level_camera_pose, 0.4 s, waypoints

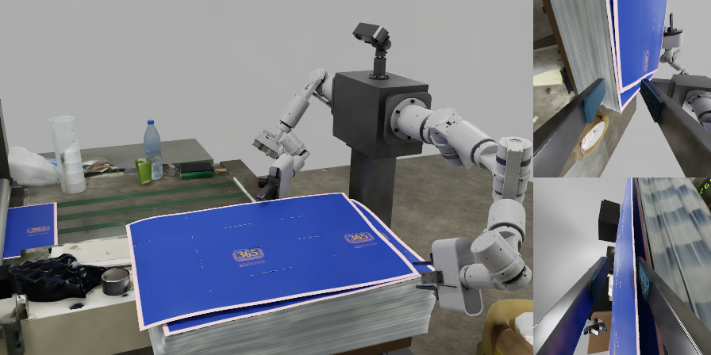R -21 666 1606, -47 19 -86, -7 97 25, 33. L 371 678 1171, -30 47 83, -11 -88 46, 45. Camera 924, 0 34 94, 100 0 0
R495667651453519414493597525033 L593670543470547583489412546045

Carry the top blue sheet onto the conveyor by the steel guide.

R495667651453518414492596525000 L593670543470546584489411545045
